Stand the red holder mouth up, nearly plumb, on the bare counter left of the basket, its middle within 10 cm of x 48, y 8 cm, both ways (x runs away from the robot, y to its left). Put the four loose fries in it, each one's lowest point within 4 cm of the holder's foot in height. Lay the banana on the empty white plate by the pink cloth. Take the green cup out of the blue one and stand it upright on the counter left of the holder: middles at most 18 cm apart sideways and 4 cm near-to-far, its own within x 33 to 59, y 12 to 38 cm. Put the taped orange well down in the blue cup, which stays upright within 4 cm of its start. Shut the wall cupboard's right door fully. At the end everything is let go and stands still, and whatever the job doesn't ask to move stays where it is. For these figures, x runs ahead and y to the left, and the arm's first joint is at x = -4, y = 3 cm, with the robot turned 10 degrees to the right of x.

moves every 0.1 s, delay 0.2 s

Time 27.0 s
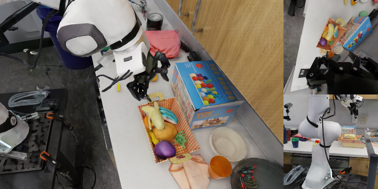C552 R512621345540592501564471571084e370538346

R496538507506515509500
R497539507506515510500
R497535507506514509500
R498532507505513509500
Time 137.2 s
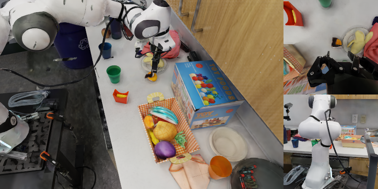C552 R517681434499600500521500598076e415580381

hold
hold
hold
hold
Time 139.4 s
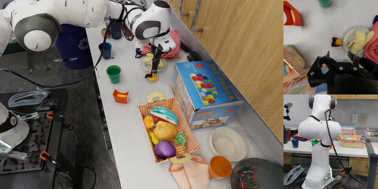C552 R517683435499600500522500598076e416581381

R486532502
R493526500
R498522500499501497500
R500516500500501497500
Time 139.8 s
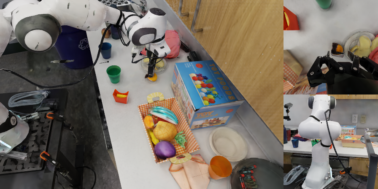C552 R512691436497600500521500598076e415582382

R501512501500501497500
R501507501500501497500
R501504501500501497500
R502503501500501497500
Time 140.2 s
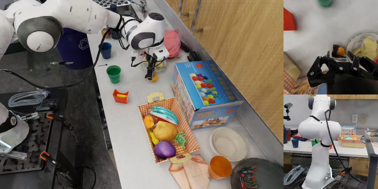C552 R511696436497600500521501598076e416583382

R501503501
R501503501
R500502500
R500501499499501499460
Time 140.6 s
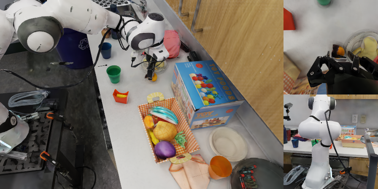C552 R511696436498600500521500598076e416583382

R500499498499501499460
R501498497499501499460
R500498498500500500460
R499498498500500500460
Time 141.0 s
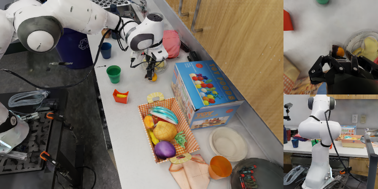C552 R511697436500600500522500598059e416583383

R499498499500500500460
R499498500500500500460
R499498500500500500460
R499498500500500501460
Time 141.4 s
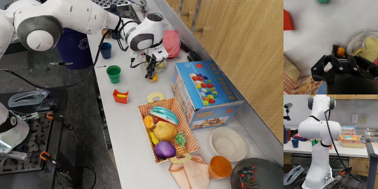C552 R512697436500600500522500598045e416583383

hold
hold
hold
hold
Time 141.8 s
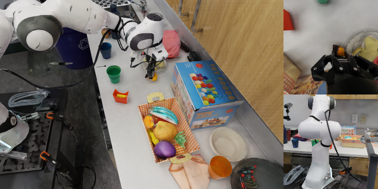C552 R512697436500600500522500598045e415582383

R499491500
R499483500
R494464501
R490448502500500502490
R476450506501500506490
R464458509502500509490
R455470512503500511490
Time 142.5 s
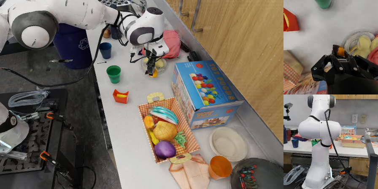C552 R511688436500600499522501598044e413579382

R451480516504500513490
R450486519504500513490
R450487521504501513490
R463491516504501510490
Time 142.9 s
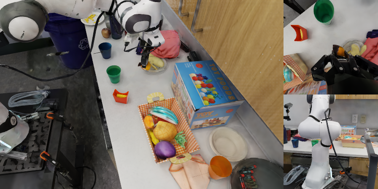C552 R502678438492600500521502598044e410572380

R464491518504501510490
R462491520504501510490
R458490524504501512490
R467492520503501509490
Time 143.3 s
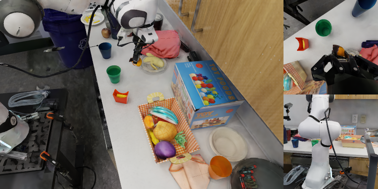C552 R489675444480598502521502598044e407568380

R467491522503501510490
R465492524504502510490
R460491529504502512490
R469493523504502509490
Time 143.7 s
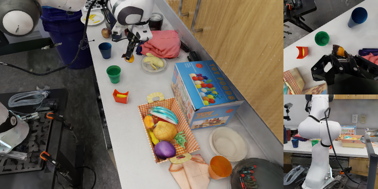C552 R479673449472596504520502598044e406567381

R469493525504501510490
R468493527504501510490
R464493531504501512490
R473495526503502509490
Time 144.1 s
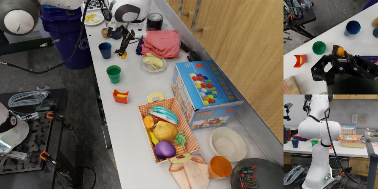C552 R470672455464593506520502598044e405567382

R474496530503502510490
R473497534504502511490
R470498539504502513490
R480499534504501510490
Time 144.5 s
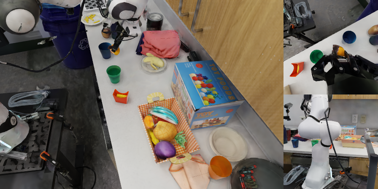C552 R460670461456590507520502598044e404567383

R485501536504501510490
R490501536504502509490
R491501537504502509490
R493501535504502509490
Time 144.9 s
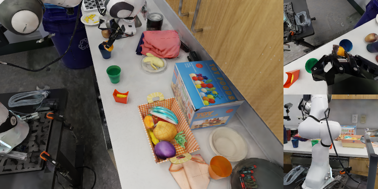C552 R450669469448585509520502598044e404569385

R495501532503502508490
R499501527503502507490
R502501525503502506490
R503500523503502506490
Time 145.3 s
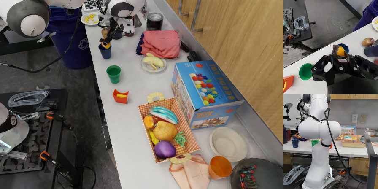C552 R446669476443581510520502598044e406573388

R504500523503502505490
R504500523503502505490
R504500523503502505490
R504500521503502505490
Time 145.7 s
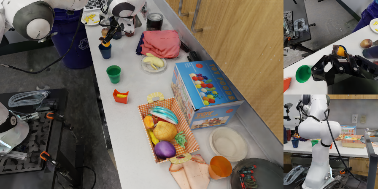C552 R445669479440580510520502598044e407576390

R505501518503502505490
R505501515502502504490
R505500513502502503490
R505500512502502503490
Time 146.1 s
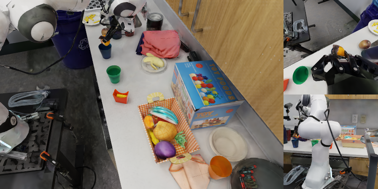C552 R445669482439578511520502598044e408579391

R505499512502502503490
R505500511502502503490
R505500510503502502490
R506499509503502501490
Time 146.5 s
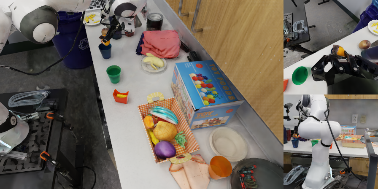C552 R445669483438578511520502598044e409581392

R505496506
R505495503
R503495501
R501497499
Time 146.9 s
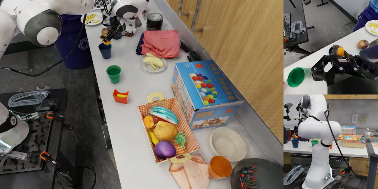C552 R446670485437576513521501598044e410584392

R499499498
R498500497
R498500498
R498501498
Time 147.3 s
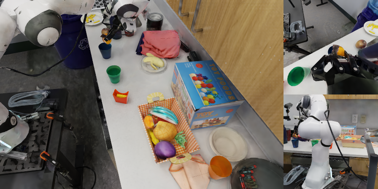C552 R447669486437576514522500598044e410584392

R498501498
R498501498
R498501498
R499500498
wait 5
R494503498
R489507497
R487517497
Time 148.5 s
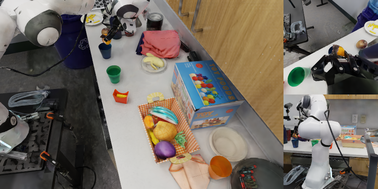C552 R446669485437576514522500598044e410584392

R487525498
R492528498
R496529499
R499523500
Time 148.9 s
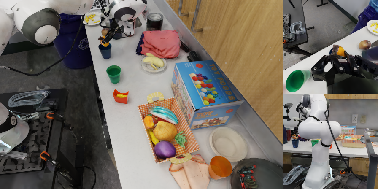C552 R442674484436576513522502597044e409582392

R502518502
R504513503
R505509504
R506508504
